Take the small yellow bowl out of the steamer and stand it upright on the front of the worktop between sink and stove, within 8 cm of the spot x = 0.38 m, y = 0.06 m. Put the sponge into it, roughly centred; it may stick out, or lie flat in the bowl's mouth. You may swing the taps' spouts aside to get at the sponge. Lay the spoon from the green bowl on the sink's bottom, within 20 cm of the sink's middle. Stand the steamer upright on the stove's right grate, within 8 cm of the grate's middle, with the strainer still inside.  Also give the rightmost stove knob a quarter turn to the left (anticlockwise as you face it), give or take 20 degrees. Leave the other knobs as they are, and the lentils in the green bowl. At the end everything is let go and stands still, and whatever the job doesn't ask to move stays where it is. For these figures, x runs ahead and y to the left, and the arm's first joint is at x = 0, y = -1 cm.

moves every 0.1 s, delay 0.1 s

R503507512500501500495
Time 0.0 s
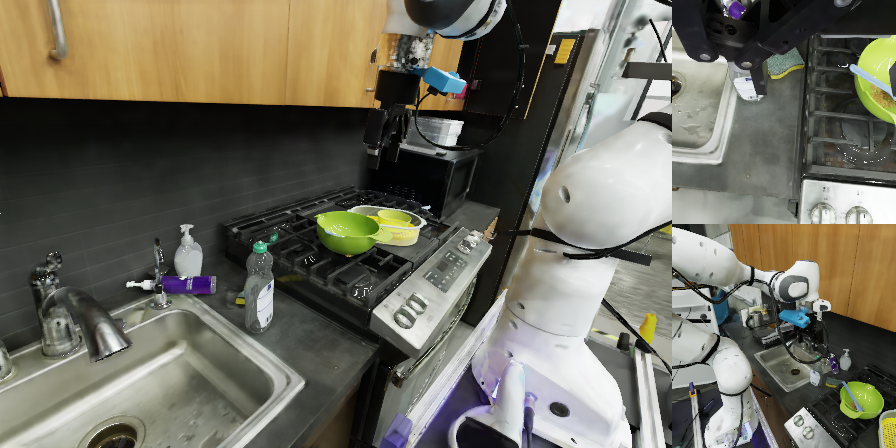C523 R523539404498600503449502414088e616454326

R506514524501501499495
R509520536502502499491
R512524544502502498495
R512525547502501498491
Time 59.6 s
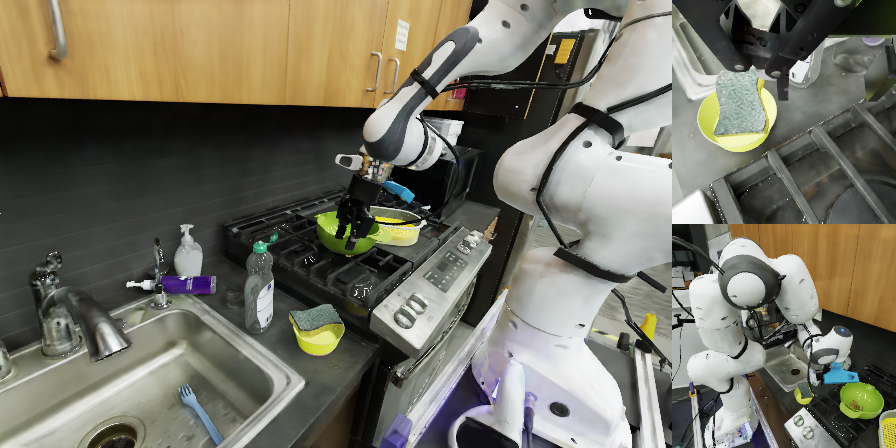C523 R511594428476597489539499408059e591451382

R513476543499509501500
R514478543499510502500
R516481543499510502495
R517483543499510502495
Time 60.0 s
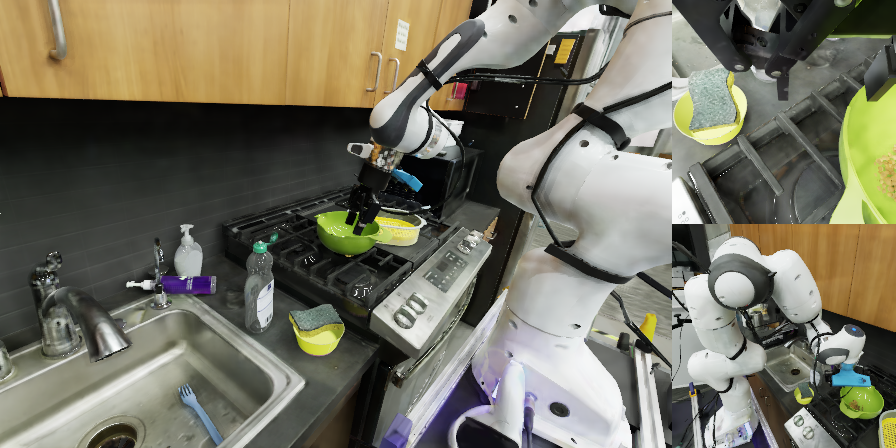C523 R517588442474596493527500404058e594451380

R520488543499510502494
R522491542499510502500
R523496540498510502500
R522499538498509503500
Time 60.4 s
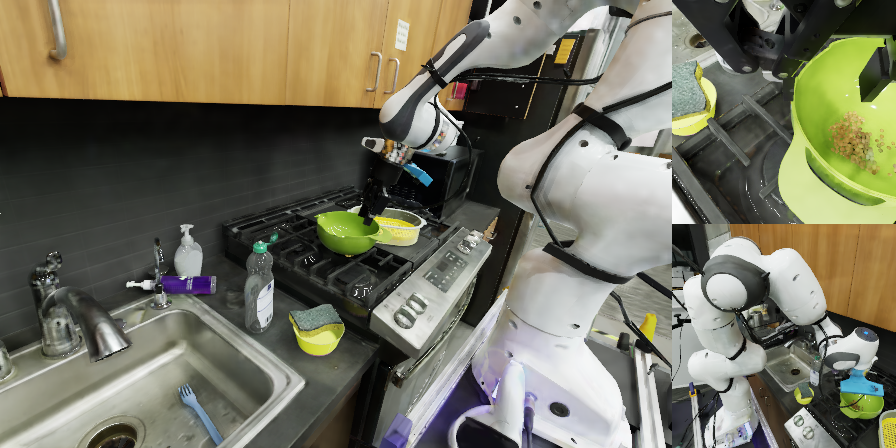C523 R526586454473596497516501401052e596451381

R520501537498509503500
R519503537498508504500
R519505538498507504500
R519506538498507504500
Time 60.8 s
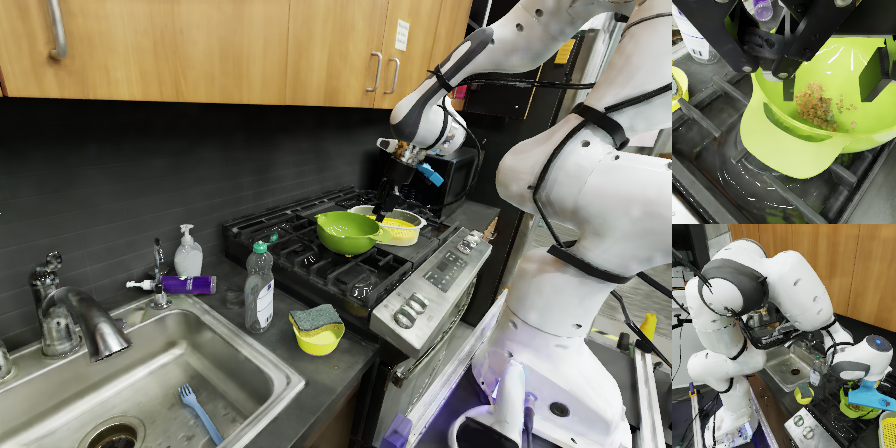C523 R536587464473596500505502400052e599453383

R519508539498506504500
R518509538498506504500
R509507528497504504500
R507508525497503503500
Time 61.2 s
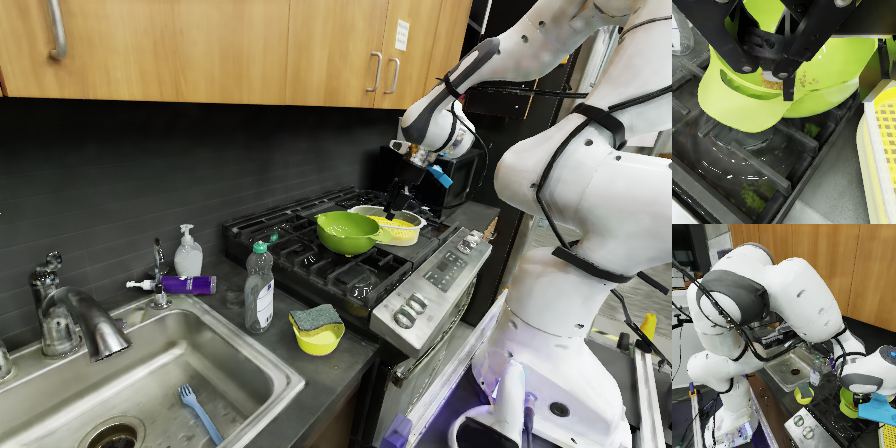C523 R545589474472596503498503400052e603456388

R505508523497501503500
R506508522497500502500
R504508519497500502500
R503508517497500502500
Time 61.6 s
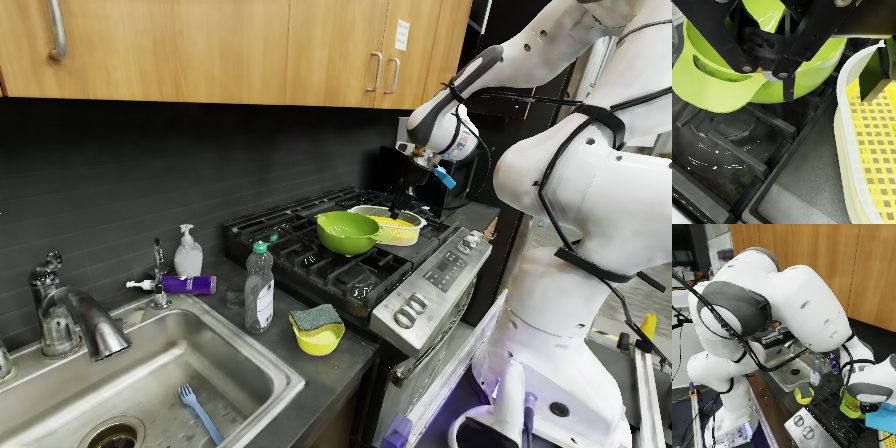C523 R549590480470595504495503400052e606459391

R501509515497499502500
R500509513497499501500
R500509512497498501500
R499509511497498501500
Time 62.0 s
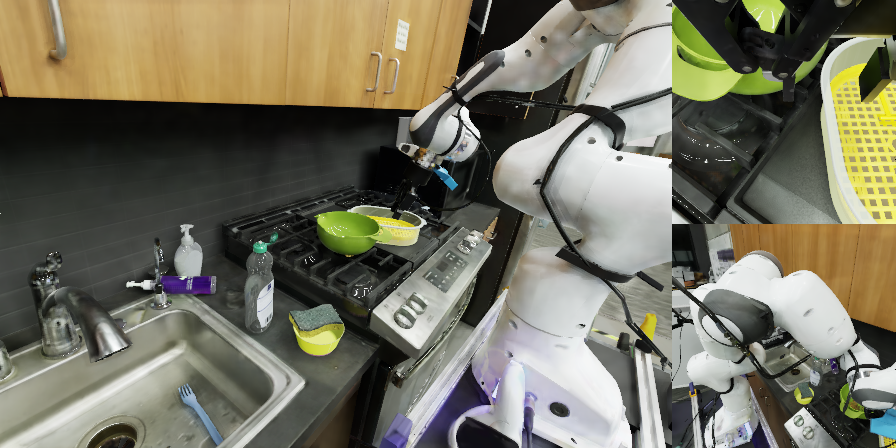C523 R552591484470595504495502400052e608461393

R500509511497498501500
R500509511497498501500
R499508508497498501500
R497507506497498501500
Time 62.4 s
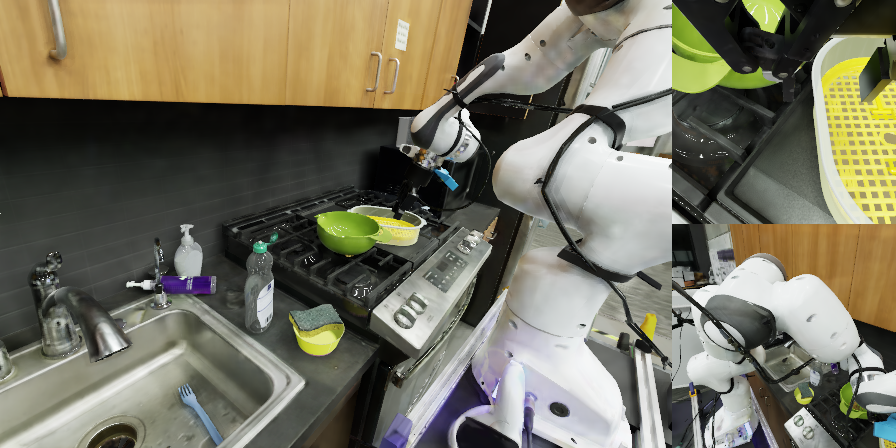C523 R553592486470595504495502400052e608462395

R496506504497498501500
R495506503497498501500
R495506503498498501500
R495506503498498501500
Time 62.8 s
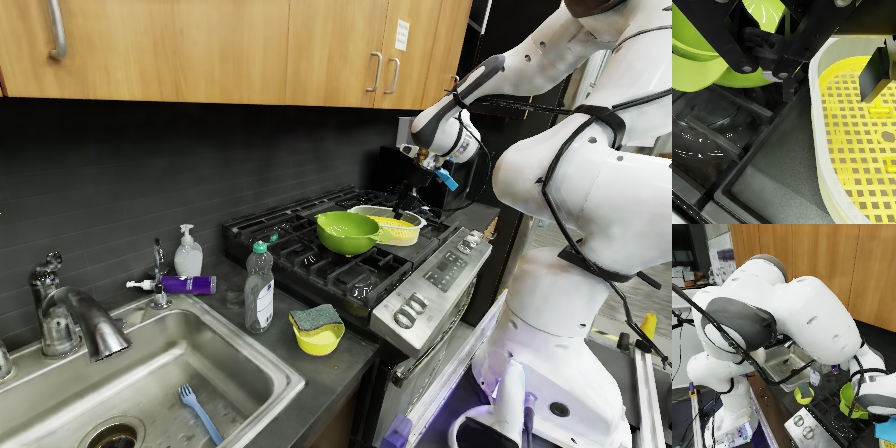C523 R553592487470595504494502400052e609463395

R496505503
R497504502
R499502502
hold
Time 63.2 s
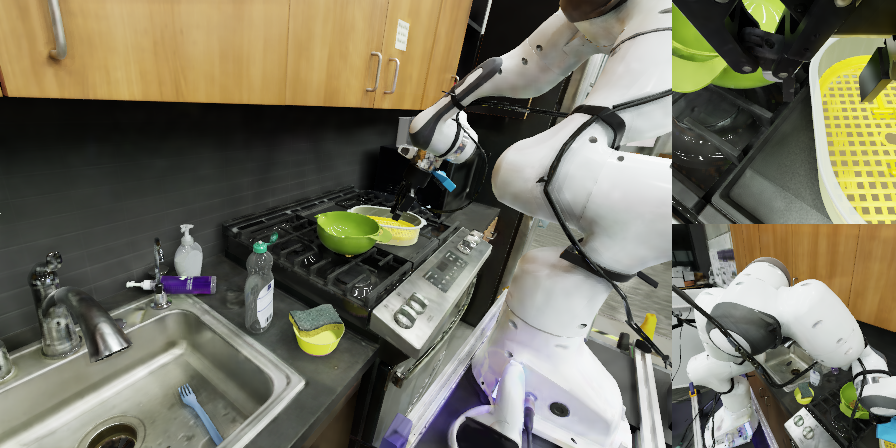C523 R552594487469595501496500400052e609464397

hold
hold
hold
hold
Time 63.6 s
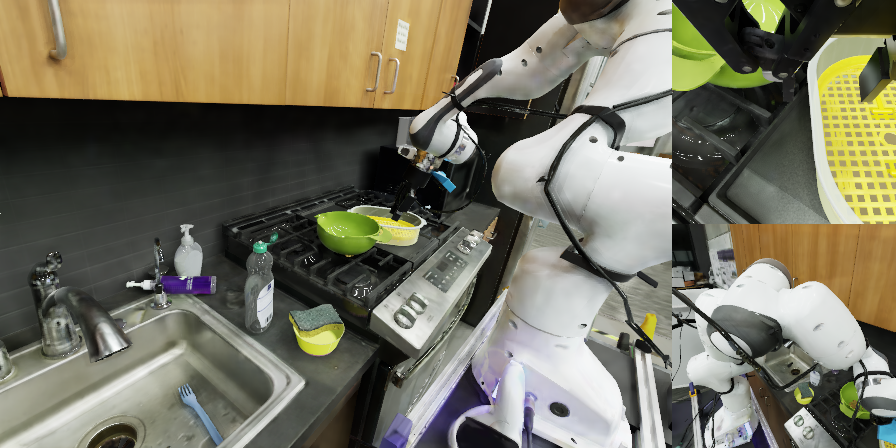C523 R552594488469595501496500400052e609465398

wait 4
R499510499
R497520500
R495528500
R492531502
R491529504501503501500
R492526505501503502500
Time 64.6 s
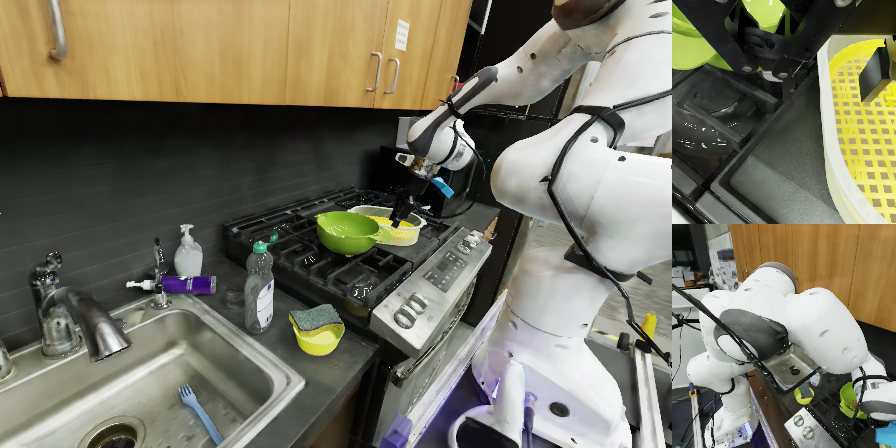C523 R552600486471596499499499400052e609467401

R493520506501504502500
R494515507501504502500
R495510507502504502500
R496507507502503501500
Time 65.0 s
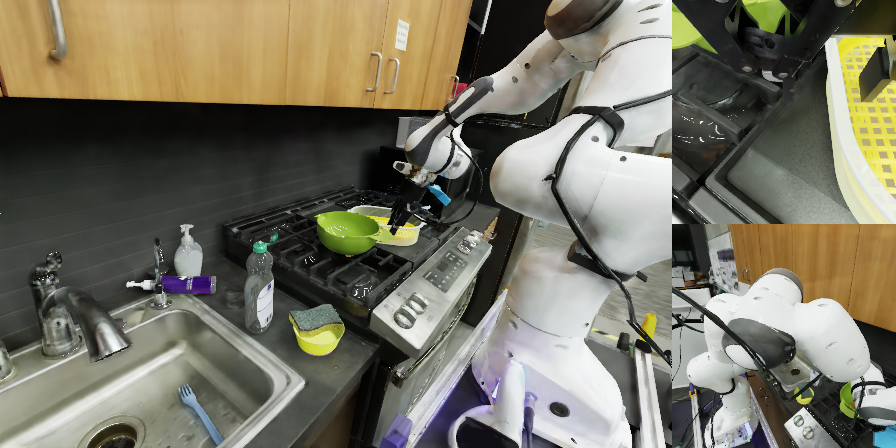C523 R551606485470595499498498400052e609470404

R496505507502503501460
R496504507502503501460
R496504506501503501460
R496504506501504501460
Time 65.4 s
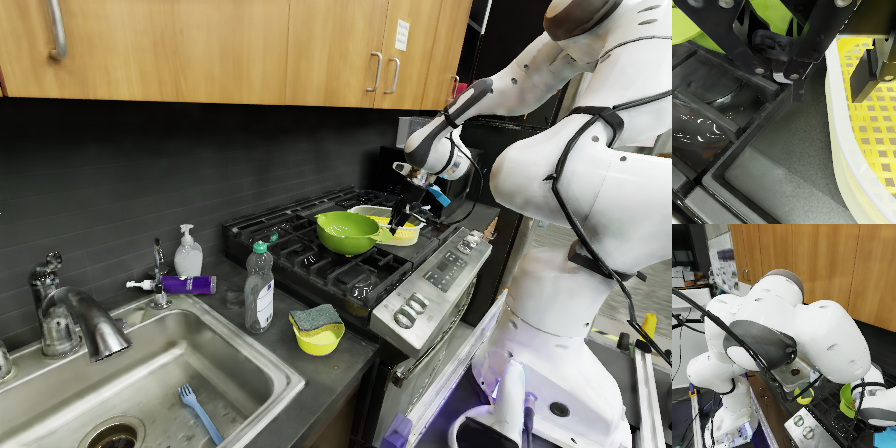C523 R551606486470595499499499400039e609470404

R496504505501503501470
R497503503501502501479
R499502502500501501488
R499501501500500501489
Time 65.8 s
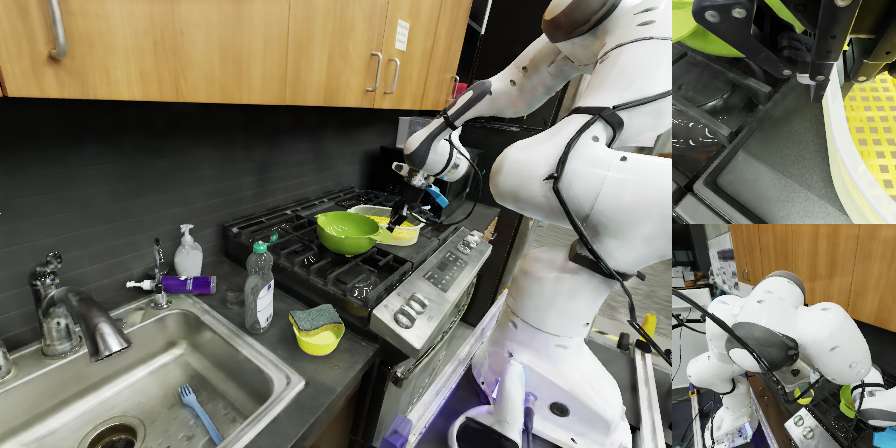C523 R550607487470595501496500400011e609471405

R499501500500500501489
R499501500
R499501500
R500501500
R500501500
R500497501
R500494501
R503483503
R506472506
R508466508
R512463509
R512469506
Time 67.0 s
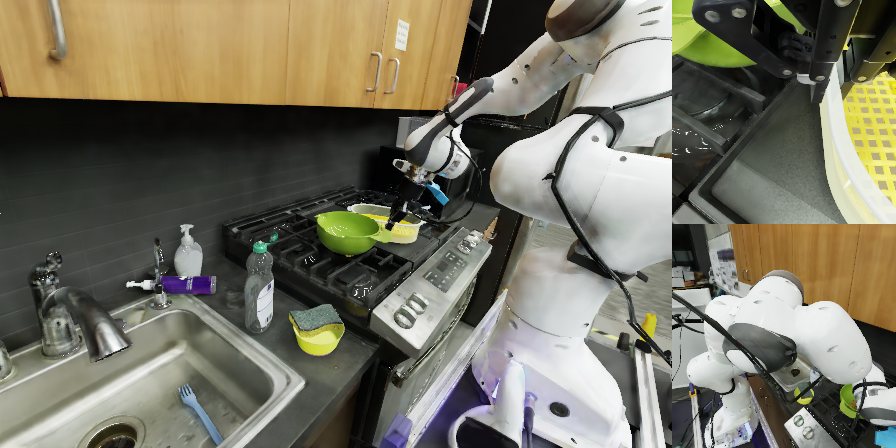C523 R550604489468595502495500400011e610471404

R512475502
R511479500500498498490
R510481499501498498490
R510482499501498498490
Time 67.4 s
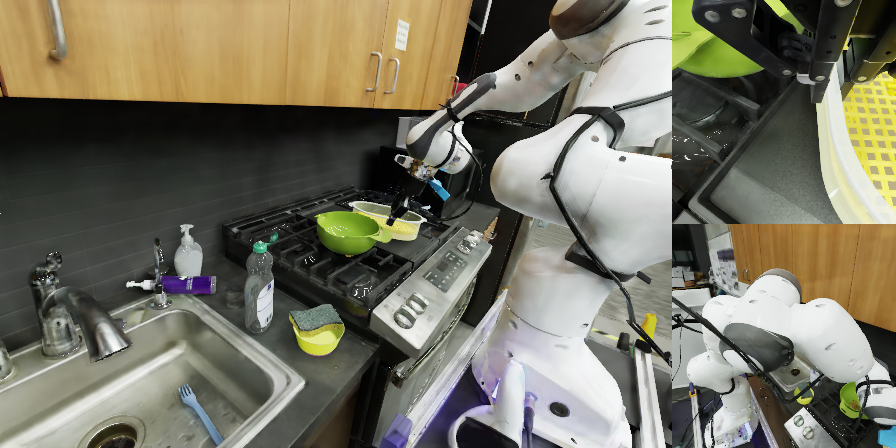C523 R550601490467594501494499400011e610470403

R510482499501498498490
R510484498500498497490
R507488496499498498490
R501494494
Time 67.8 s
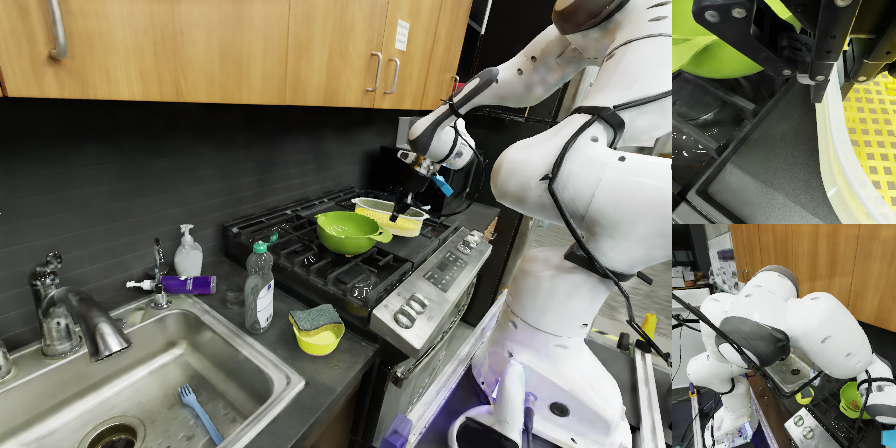C523 R553597491468595502495501400011e610468401

R497500494
R497504495
R498506496
R498505497
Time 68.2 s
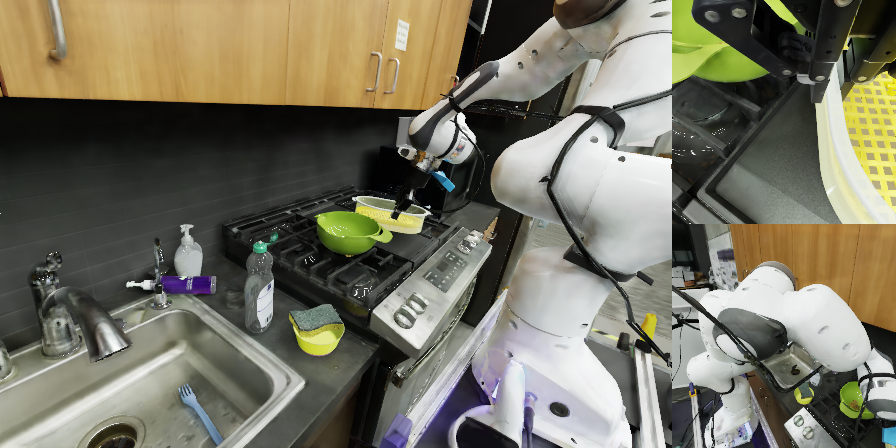C523 R553595490470595501496500400011e609466400

R499504499
R499503501
R499502502
R499502502
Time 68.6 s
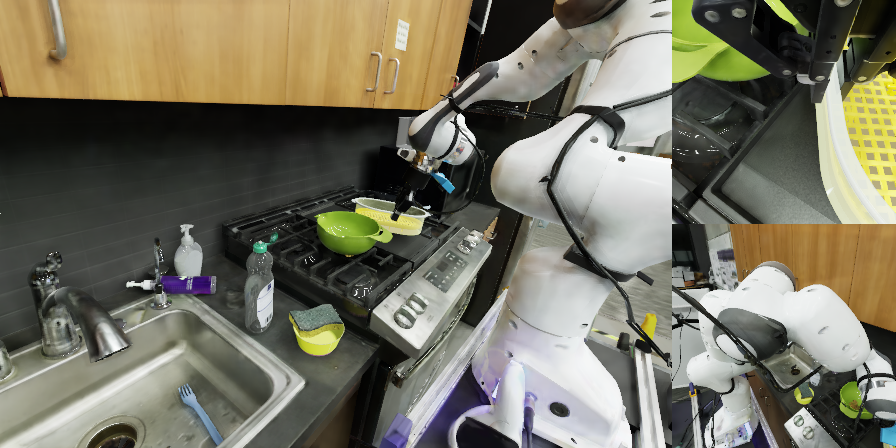C523 R553596489469595500496499400011e609466400

R499502503
R499502503
R499501503
R500500503
R500499504
R500499504
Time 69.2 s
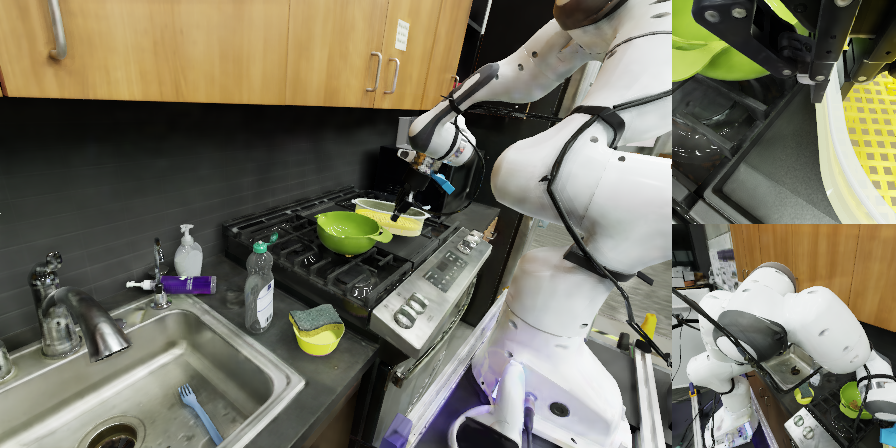C523 R553597489469595500496499400011e609467400

R500499503
R500500502
hold
hold
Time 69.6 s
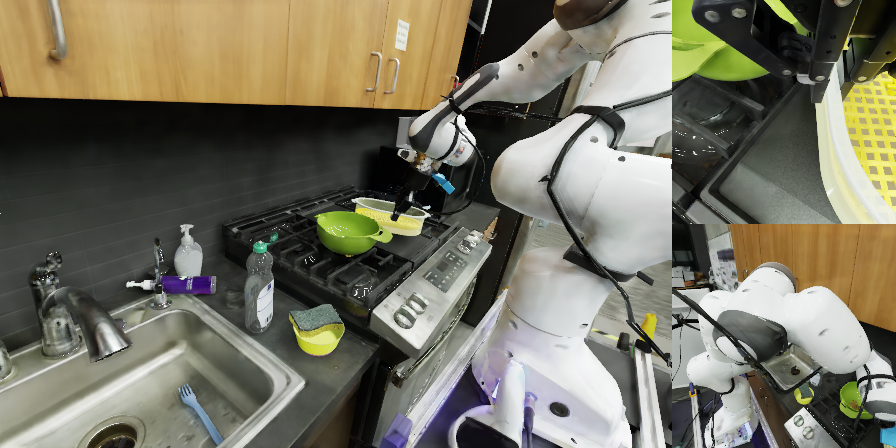C523 R553596490469595501496499400011e609467400

R504500514
R508500527
R512501539
R513502543
R513503544
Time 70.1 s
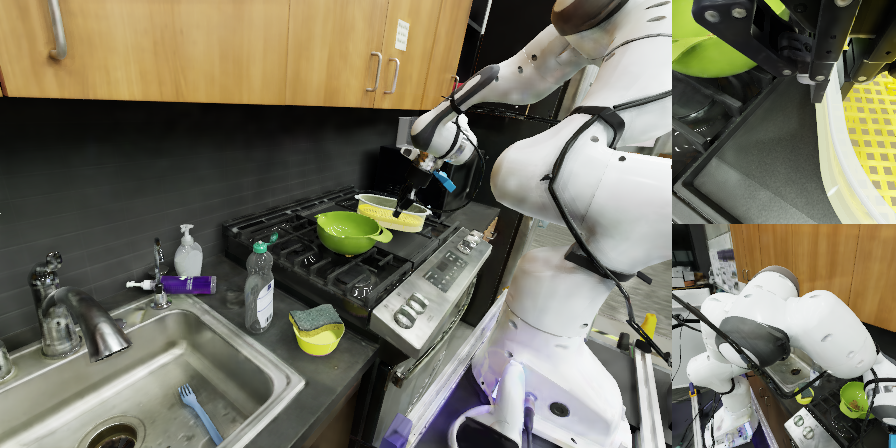C523 R556596497468595503494502400011e610469403

R512504544498498498490
R512504545498498498490
R512504545497498498490
R513504545497498498490
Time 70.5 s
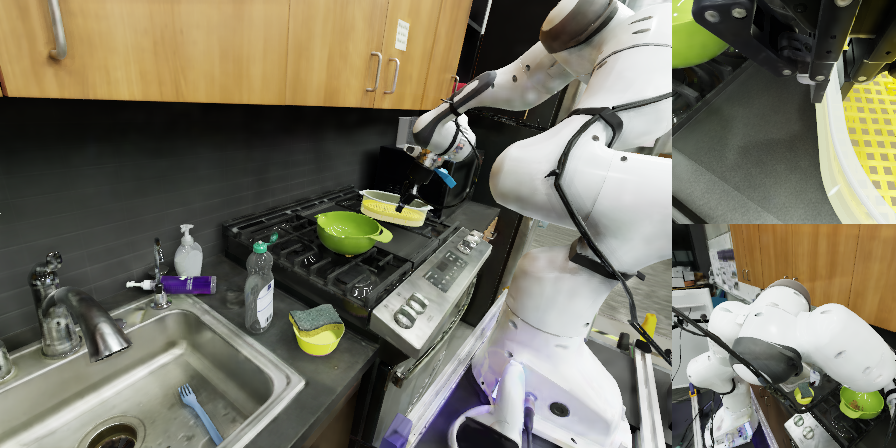C523 R560596510468595504494502400011e611476409

R513504546497498498490
R514505546497499498490
R513505546498499498490
R513507544498499498490
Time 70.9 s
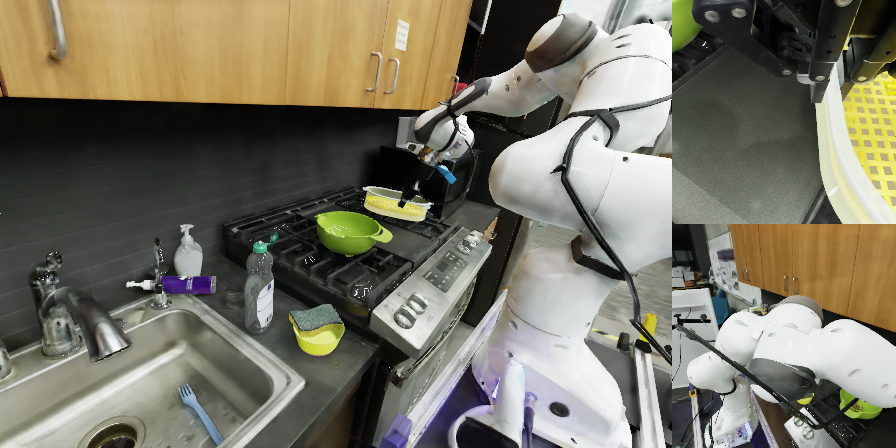C523 R564595522468595503494502400011e610483414

R511509540498498498490
R508509530497498498490
R506512524497498498490
R505513519497499498490
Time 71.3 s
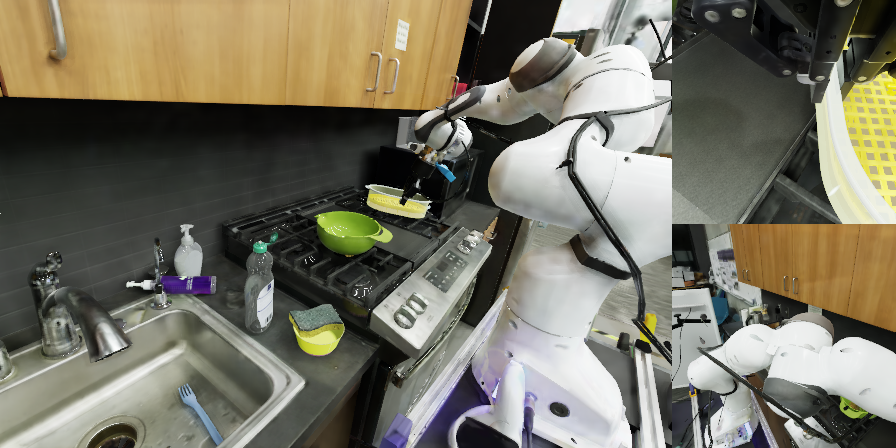C523 R568597534467594503495502400011e608493421

R505513516498499497490
R504510511498499497490
R503509508498499497490
R502508505497499497490
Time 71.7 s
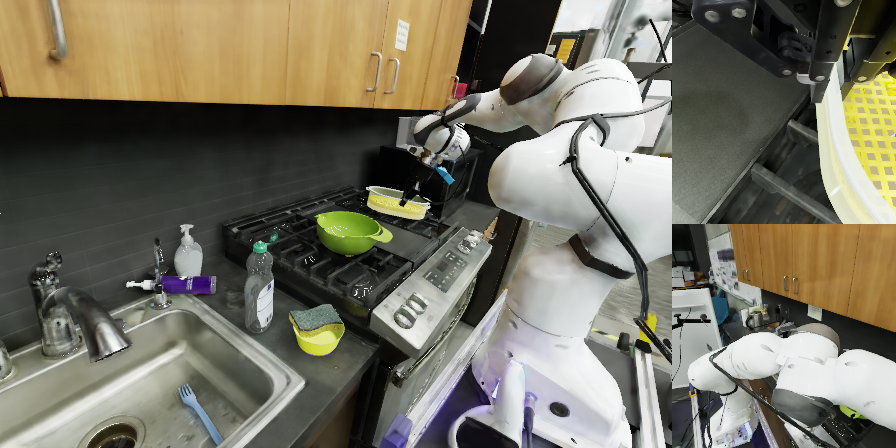C523 R569600539467594504494502400011e607500424

R503510503497499497490
R503511502497498497490
R503512501497498497490
R503513501497499497490
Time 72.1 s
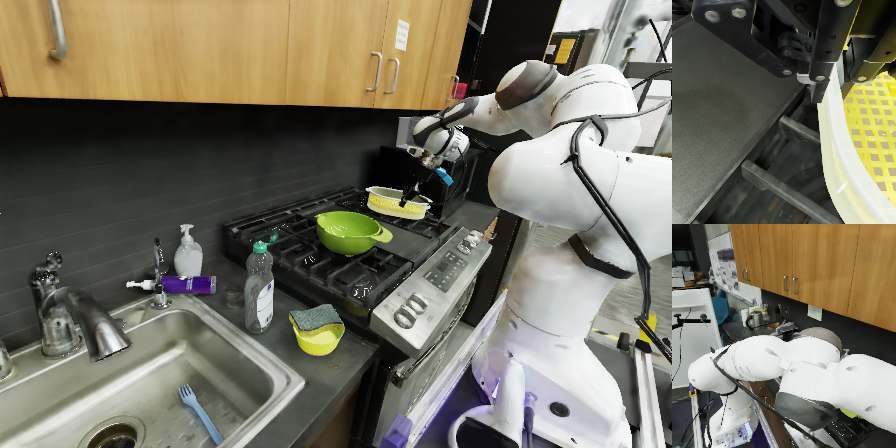C523 R569602541467594504495502400011e606502425

R502511500497499497490
R502508498497499497490
R501506497497499497490
R502505496497499496490
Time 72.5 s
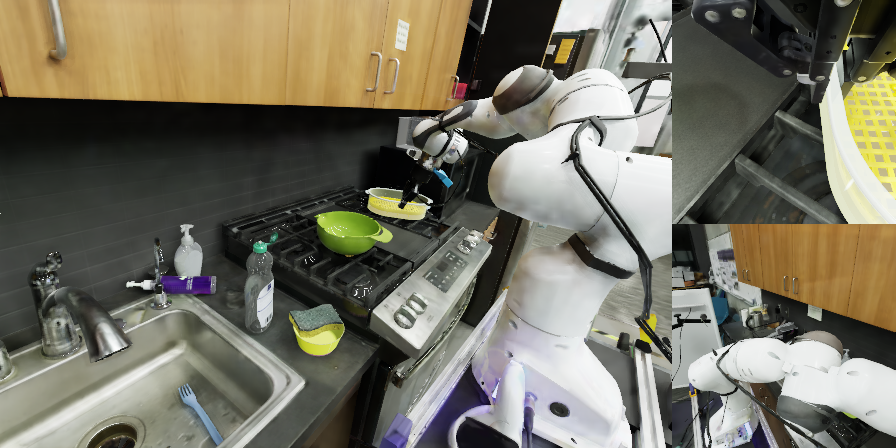C523 R569603542466594504495502400011e605504426

R501505496497499496490
R501505496497499496490
R501504496497499497490
R501504497497500498490
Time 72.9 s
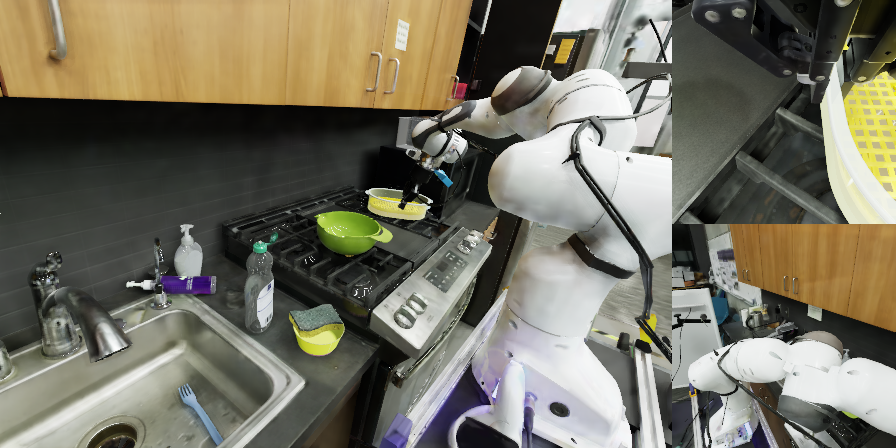C523 R570604542468595503496502400011e605505426

R500503498
R500502498
hold
hold
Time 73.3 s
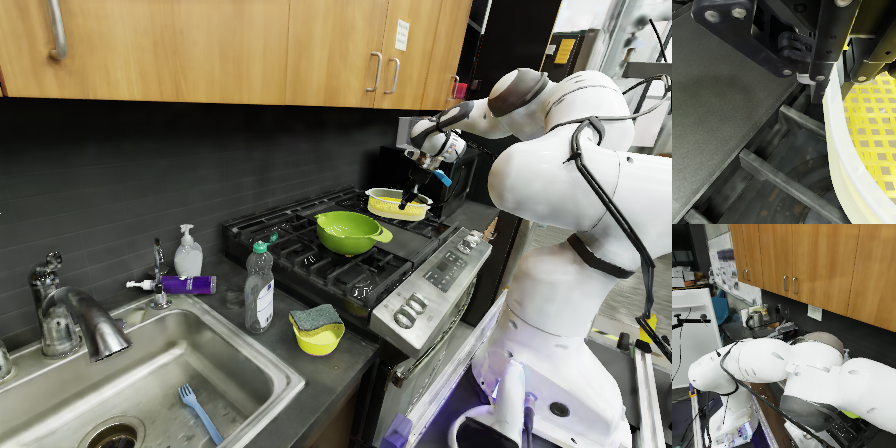C523 R570604541469595501497500400011e604506426

hold
hold
R501501499500501500527
R501501499500500500527
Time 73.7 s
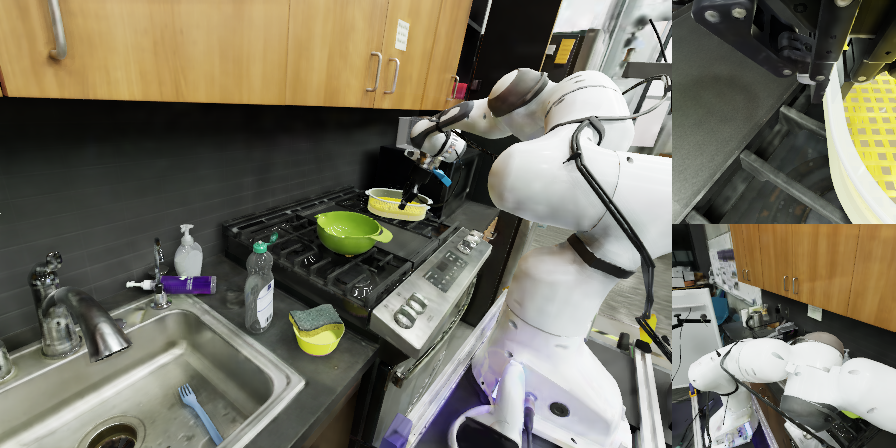C523 R570604541469595501496499400011e604506426

R501501499500500500526
R500499500501500500518
R499496502501500501509
R499495502
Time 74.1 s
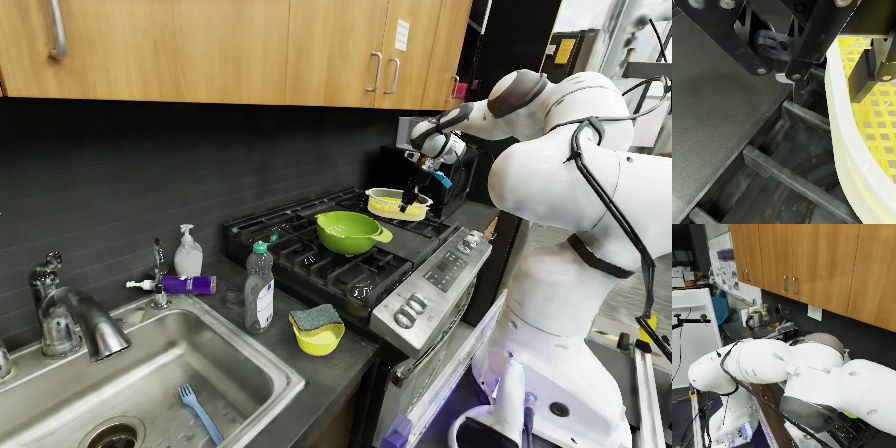C523 R570606540470595500495498400037e604506427

R499495502
R499495502
R499496502
R499496501
R499497500
hold
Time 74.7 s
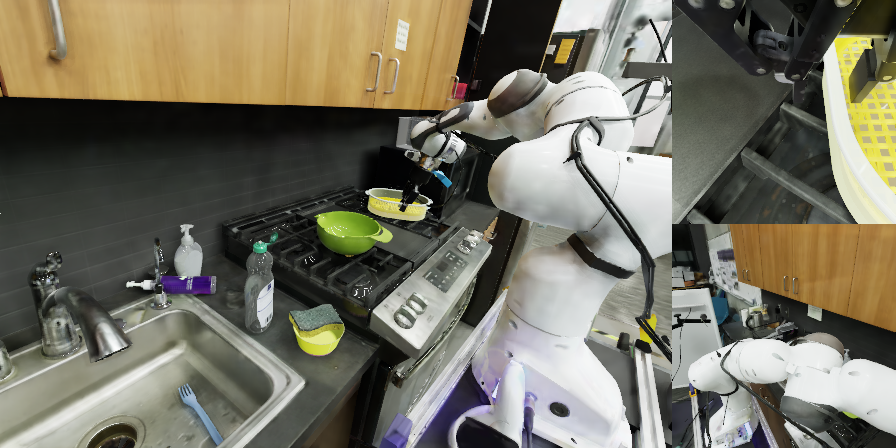C523 R570605541469595500495499400038e604506426

R503481499
R506464499
R517457497498507501500
R526456492495514501500
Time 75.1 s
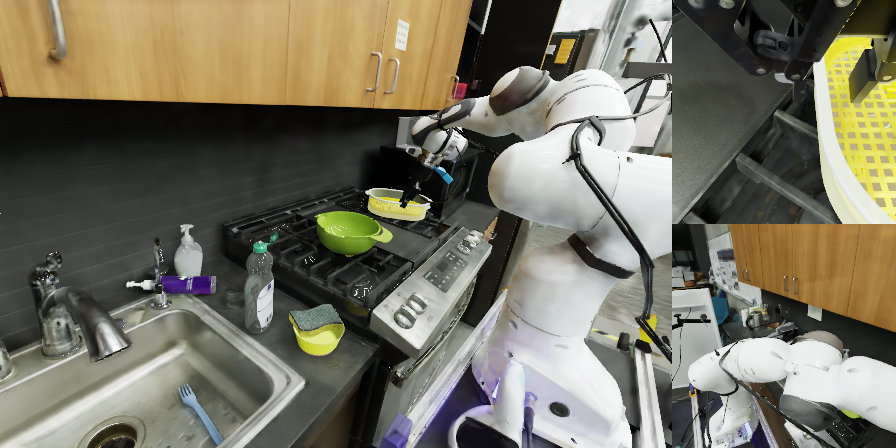C523 R571600543469595503494501400038e604504426

R535470487492520502510
R540485484491523502510
R540498482490525502515
R538505483490526502507
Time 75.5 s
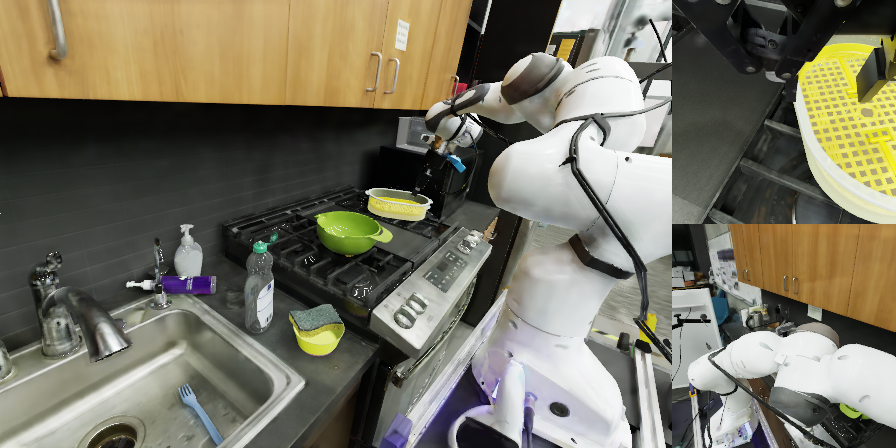C523 R580590544468595506478498402048e607499423

R534507485490526502511
R531506488491526502506
R529506490492527502510
R528506491493527502506
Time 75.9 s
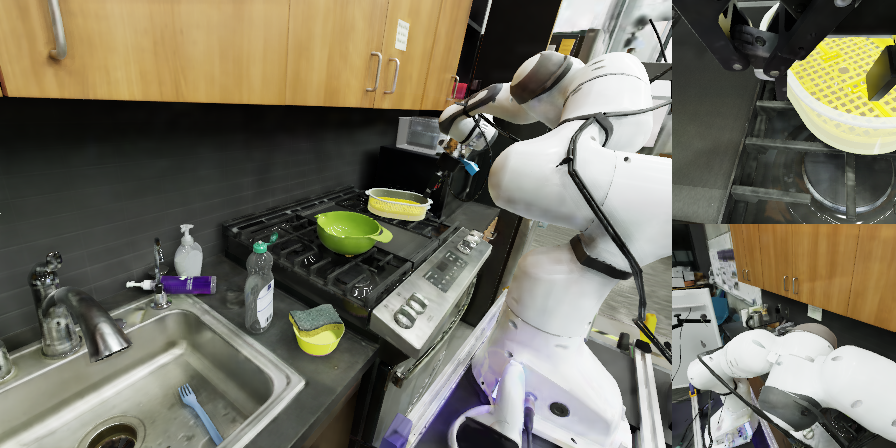C523 R593591541467594506451488413062e612497421

R528506491493527502509
R528507491493527502505
R527507491493527502500
R527508491493527502500
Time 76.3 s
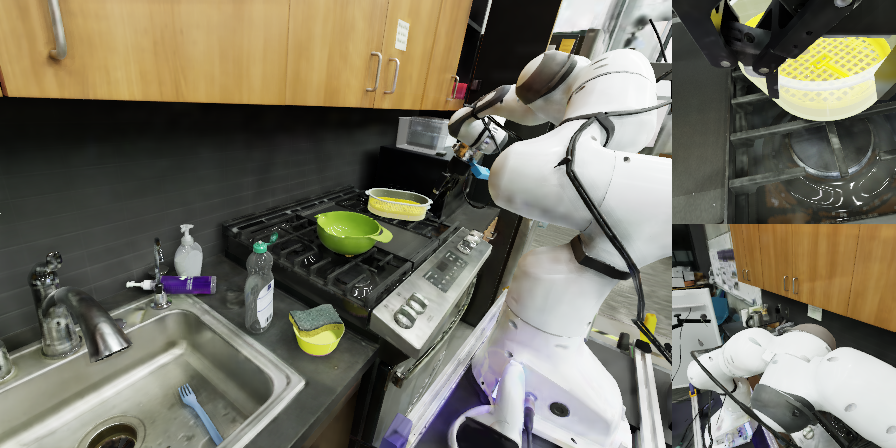C523 R602593540466594509430481431072e614496420

R526509491492527502500
R525510491492527502500
R525510492493527502500
R525510493493527502500
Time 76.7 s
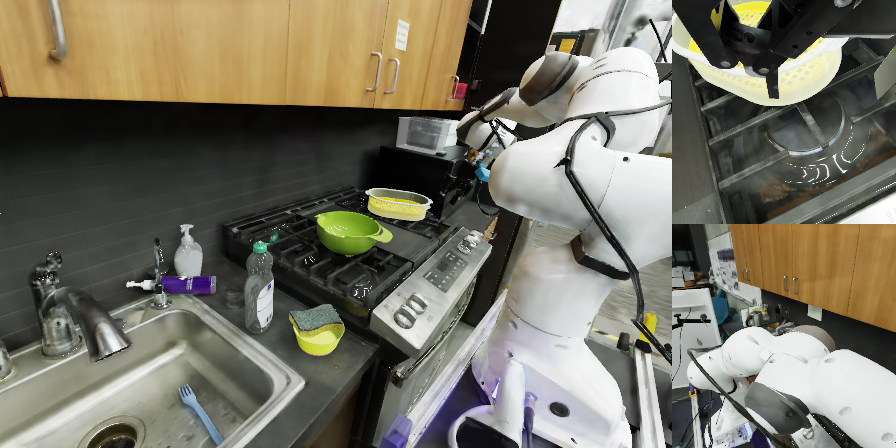C523 R611595539467594511415476453072e616495419

R525511493493527502500
R525511492493527502500
R525512493493527502500
R525513493493527502500
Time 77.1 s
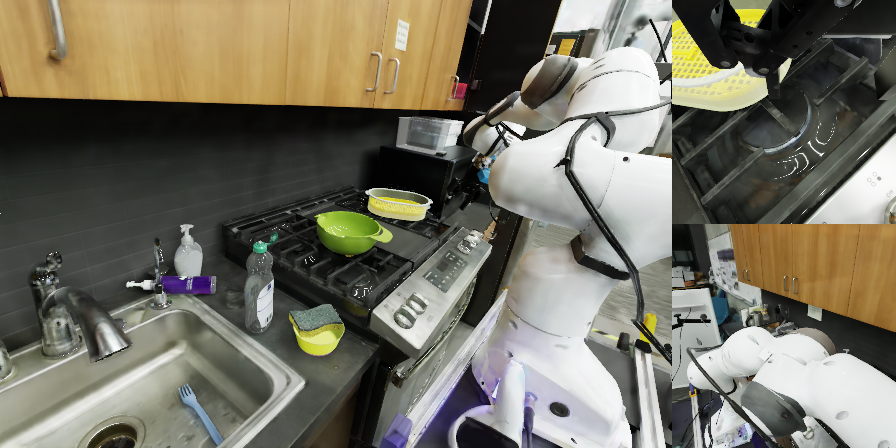C523 R618598539468594514407472476072e617496418

R525514493492527502500
R525515494493527502500
R526517496493527502500
R526519497493527502500
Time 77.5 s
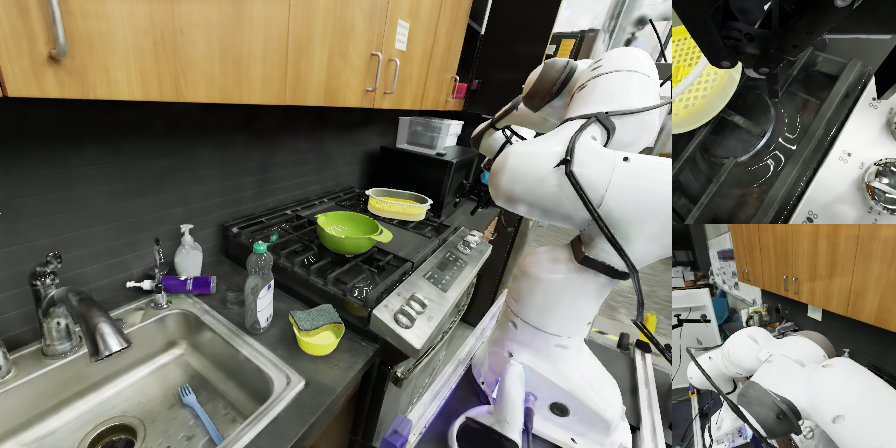C523 R627600537470594516405469503072e618496418

R527522498493527502500
R529524500493527502500
R528524502494524502500
R526522505496520502500
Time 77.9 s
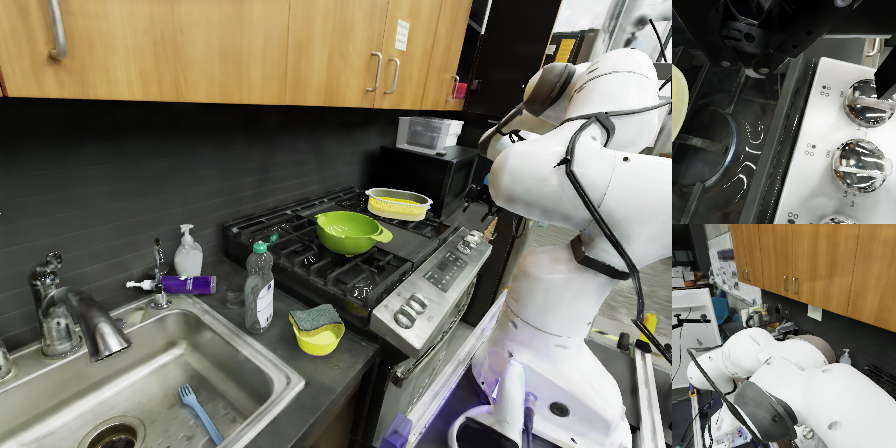C523 R638605534473595517411469534072e620497418

R522520507497517502500
R516517508498513501500
R512515508498510501500
R510513508499507501500
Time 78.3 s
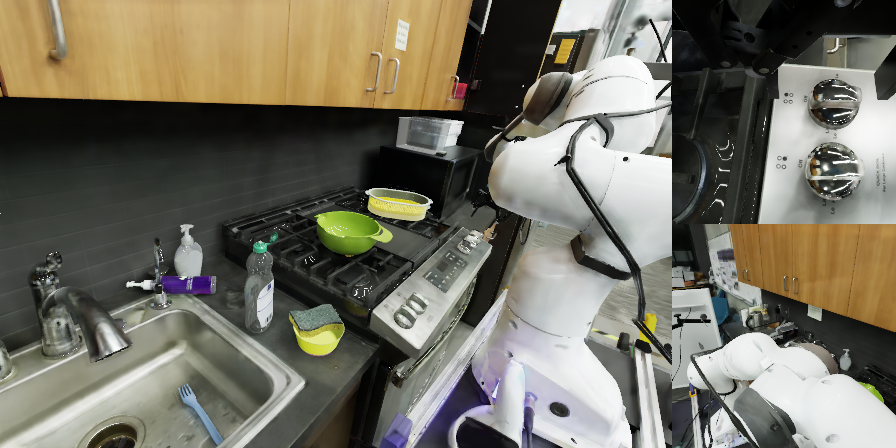C523 R645608533474595517418469548072e621500418

R508512507499505501500
R507512506499504501500
R507512505498504501500
R506512505498504501500
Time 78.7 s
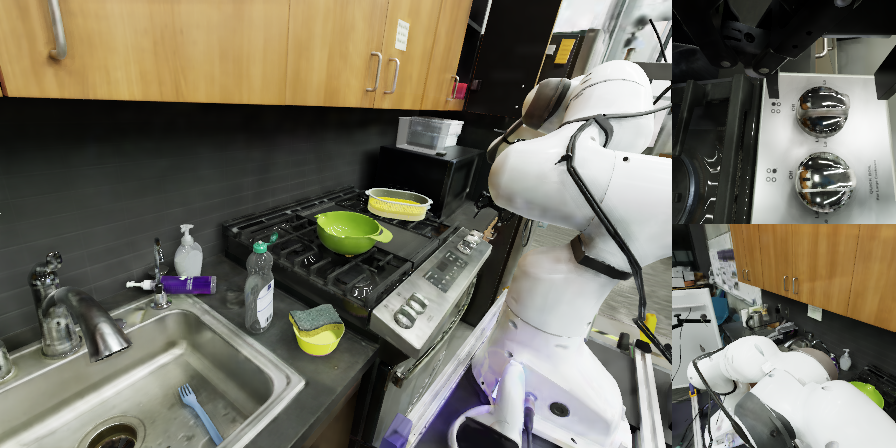C523 R649610534475595518421469552072e622503419

R506512504498504501500
R503511503498503502500
R500509503
R498508502
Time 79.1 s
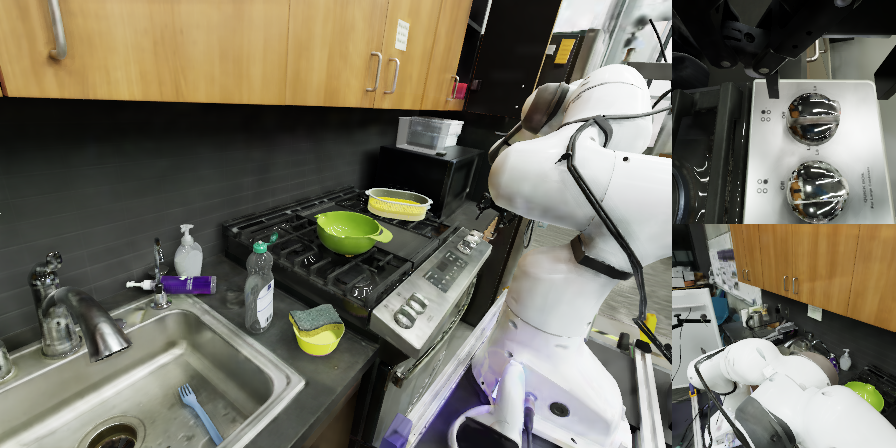C523 R651611534476595519422470555072e622505419

R496507502
R496507501
R496507501
R497506502
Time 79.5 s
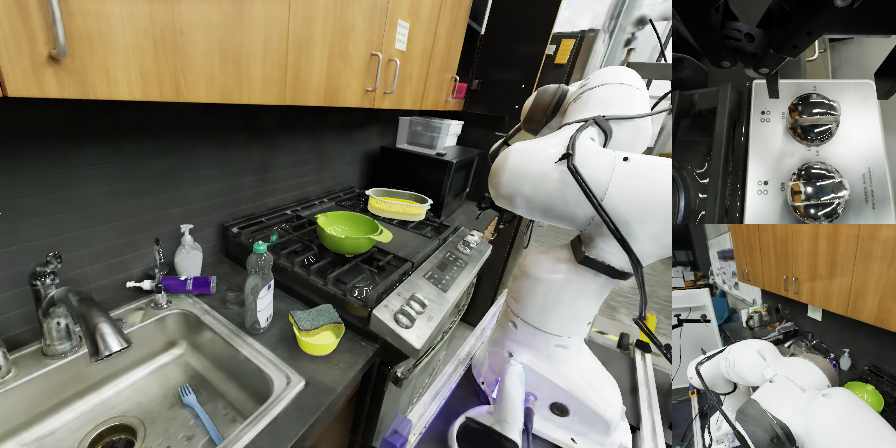C523 R652611535476595519423469556072e622506419

R498505502
R499502502
hold
hold
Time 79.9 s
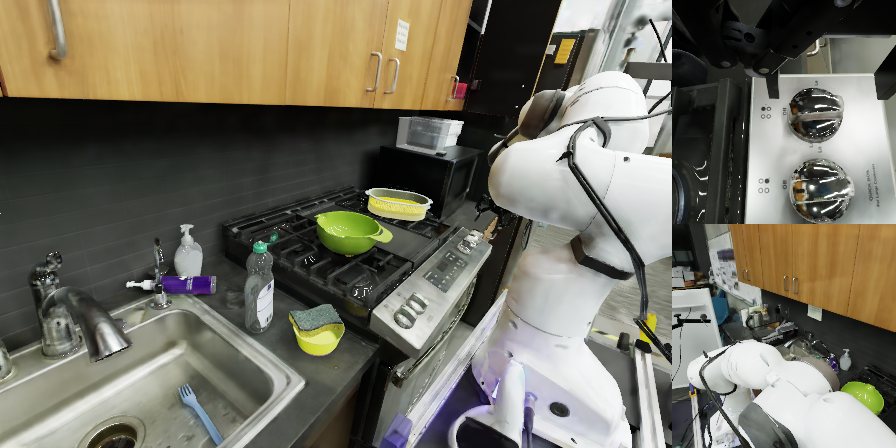C523 R651613535475595518424469556072e622508420

hold
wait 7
R497507501
R495513503
R493517505
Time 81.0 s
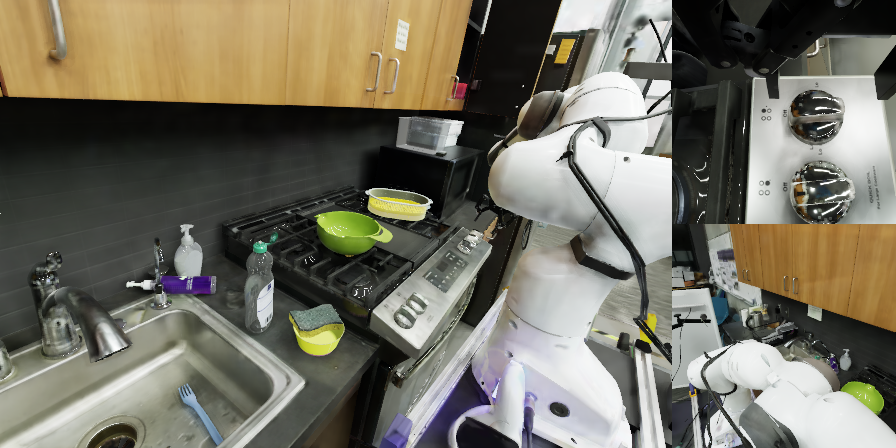C523 R651613535475595518423469557072e622509421

R493519506
R496517507
R498515508
R500512509
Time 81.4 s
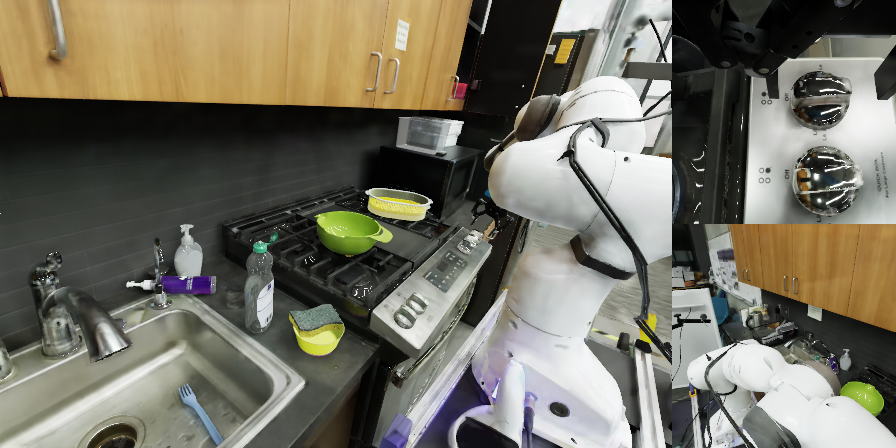C523 R648617535474595516423469556072e621511421

R501511509
R501510509502501498500
R502508509502501498500
R502506509503501498500
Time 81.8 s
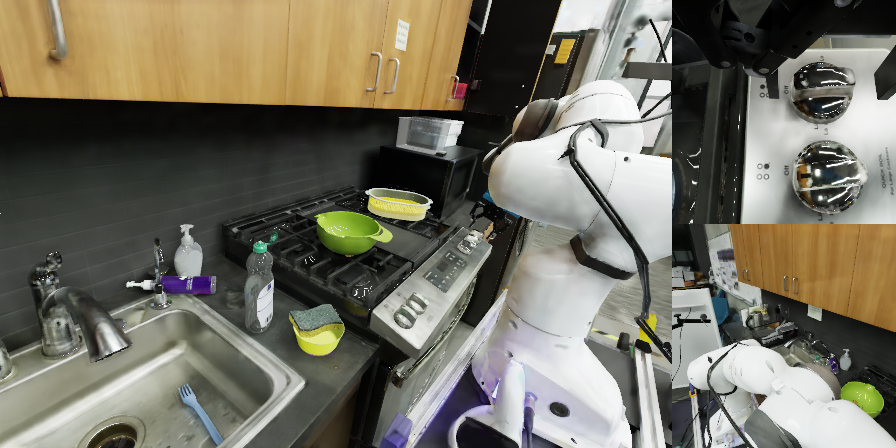C523 R647620535473595515423469557072e621513422

R503504509503501498460
R504504508503501498460
R504503508503501498460
R504503508503501498460
